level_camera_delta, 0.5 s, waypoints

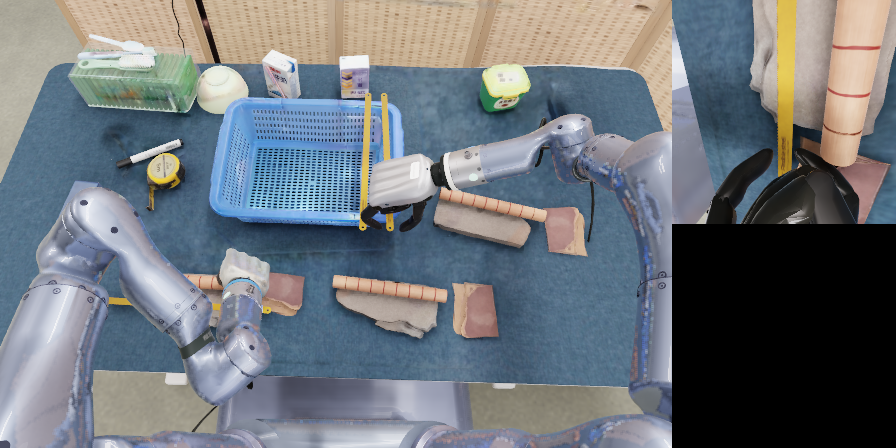R 83 722 367, -5 82 -56, -100 0 9, 29, tips -29 97 111, -50 120 134, -46 76 90, -56 72 72, -63 75 50. L -177 801 249, 7 94 -34, 5 33 94, 18, tips 20 97 108, 46 114 133, 39 78 83, 46 78 64, 56 80 46. Camera 826, -1 89 46, 100 2 0

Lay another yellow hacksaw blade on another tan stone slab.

R499500499500500500471t503503493i501491497m500500500 L500500500500500500506t500500500i500499500
